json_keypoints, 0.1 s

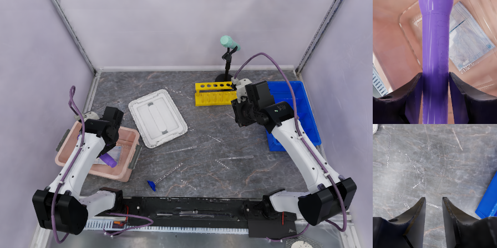R 300 -177 225, 58 27 -77, 42 -91 0, 23. L 189 369 158, 21 63 -74, 74 -60 -30, 33. Camera -154 -13 967, 50 4 -87, 3 -100 -4
{"right": {"points": [229.8, -209.6, 317.4, 290.7, -157.6, 225.3, 308.9, -196.7, 225.4]}, "left": {"points": [163.4, 293.4, 247.3, 208.6, 353.2, 150.0, 169.5, 385.3, 165.9]}}

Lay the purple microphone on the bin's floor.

{"right": {"points": [230.0, -209.5, 317.1, 290.6, -157.4, 225.1, 309.1, -196.9, 225.2]}, "left": {"points": [171.4, 292.4, 211.9, 209.2, 361.3, 120.6, 194.1, 373.5, 125.8]}}
